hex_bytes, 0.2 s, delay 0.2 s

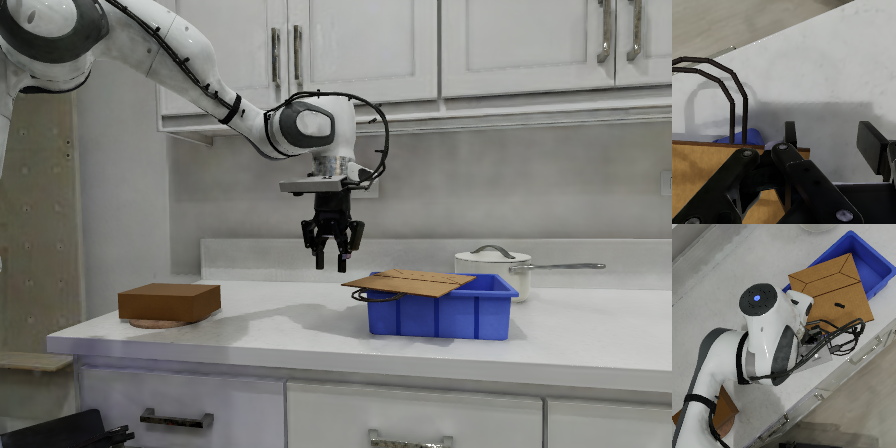R -13 125 815, -5 100 -4, -84 -2 54, 45. Camera 267, 0 5 100, 100 2 0

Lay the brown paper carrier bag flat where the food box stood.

7D077880381382A81A7C0
